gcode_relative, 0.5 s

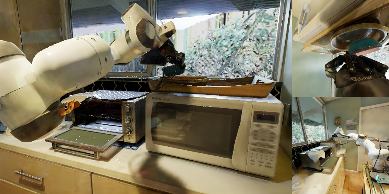R 834 -354 424, 72 -36 -59, 47 88 4, 9. Camera 27 -604 434, 86 47 -18, 48 -88 -1

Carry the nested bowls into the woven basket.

G91 G1 X0.2 Y0.3 Z-0.1 A0.0 B0.3 C-0.2 S0.1
